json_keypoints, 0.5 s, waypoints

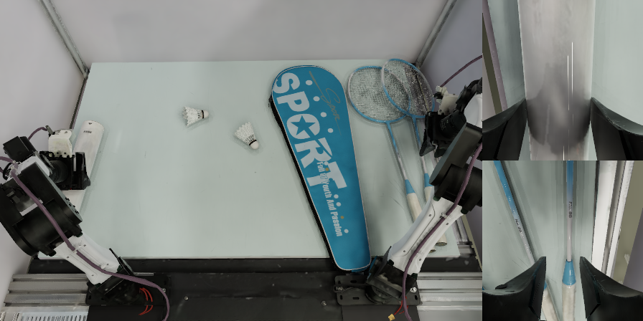R 362 -502 66, 27 8 -96, -8 -99 -10, 37. L 296 495 34, 57 -4 -82, -5 -100 2, 63. Camera -183 3 947, 51 2 -86, 0 -100 -2
{"right": {"points": [329.6, -511.5, 181.5, 364.4, -474.0, 69.3, 359.9, -530.2, 63.5]}, "left": {"points": [227.9, 500.1, 133.1, 293.8, 453.2, 35.1, 298.2, 536.5, 33.7]}}

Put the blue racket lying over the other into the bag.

{"right": {"points": [329.4, -511.8, 181.5, 364.2, -474.7, 69.3, 359.7, -530.3, 63.5]}, "left": {"points": [227.9, 501.3, 128.0, 293.3, 462.9, 29.0, 296.6, 530.6, 28.2]}}
